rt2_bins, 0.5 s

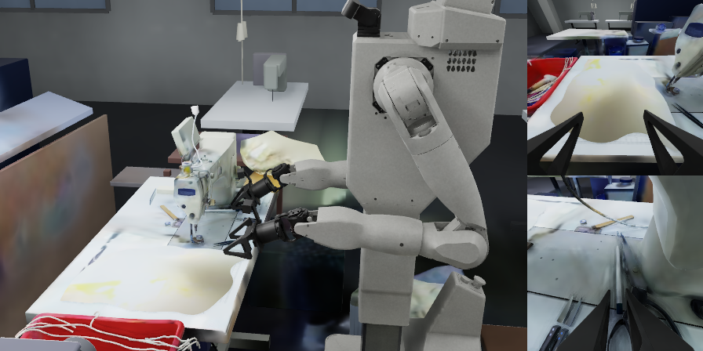R 532 -229 28, 83 14 -55, 17 -98 0, 23. L 450 249 117, 93 1 -36, 1 -100 0, 89. Camera 141 1729 869, 14 -93 -34, -99 -14 0

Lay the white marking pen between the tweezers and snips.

0 132 129 126 128 128 129 191 128 128 128 128 128 128 2
